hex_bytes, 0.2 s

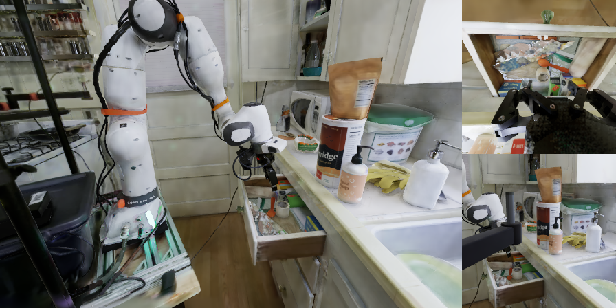R 154 431 712, 24 97 4, -10 -2 99, 84. Camera 385, -1 37 93, 100 4 0

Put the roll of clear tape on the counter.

7F57F38C580C7F47F9000
